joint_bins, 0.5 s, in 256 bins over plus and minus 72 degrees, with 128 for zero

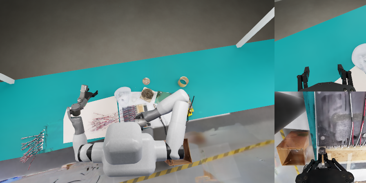R joints 92 18 -130 -126 95 55 -25, 170 -66 42, 0 0 -100, 99 15 0, 5. L joints 7 26 -19 -116 -10 56 -33, 469 337 170, 79 -21 -58, -26 -96 -1, 72. Camera 55 -49 1254, 34 0 -94, -3 -100 -1

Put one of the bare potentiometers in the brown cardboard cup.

159 142 124 117 111 129 163 0 128 128 128 128 128 128 128 255
